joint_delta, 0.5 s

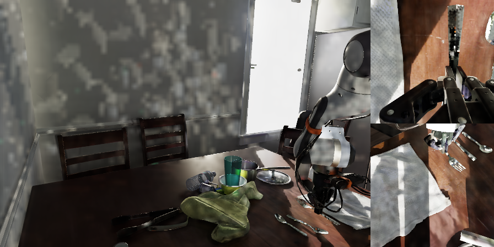R joints -43 27 -13 -130 18 155 -44, 442 285 44, -2 0 -100, -90 44 2, 10. Camera -574 190 586, 78 59 -22, 60 -80 2

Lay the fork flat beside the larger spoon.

R481513525484493544428490
